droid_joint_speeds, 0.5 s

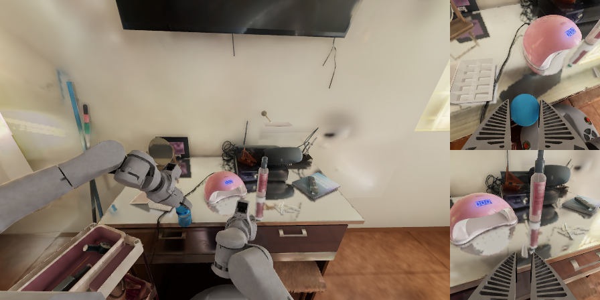R joints -90 3 -35 -105 22 -31 -60, 311 -65 44, 81 -24 -53, -29 -96 0, 27. L joints 47 60 43 -112 -105 58 45, 323 196 91, 50 -17 -85, -31 -95 1, 56. Base. Camera -237 25 626, 89 0 -45, 0 -100 0

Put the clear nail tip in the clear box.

[0.11, 0.02, 0.32, -0.02, 0.04, -0.43, 0.42, 0.77, 0.05, -0.07, 0.03, 0.01, -0.01, -0.10, 0.16, 0.57, 0.000, 0.000, 0.000]
